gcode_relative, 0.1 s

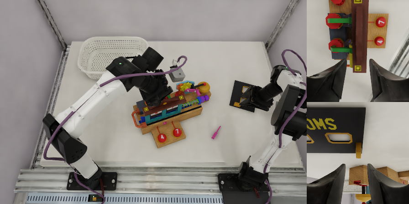R 356 -357 56, 9 24 -97, -94 34 -1, 41. L 249 45 247, 22 -50 -84, -93 -37 -2, 41. Camera -182 46 958, 50 1 -86, 1 -100 -1

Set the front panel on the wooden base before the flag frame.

T1 G91 G1 X-1.9 Y2.1 Z-6.1 A0.3 B0.7 C0.3 S41.2
T2 G91 G1 X0.0 Y0.0 Z0.0 A0.0 B0.0 C0.0 S41.2
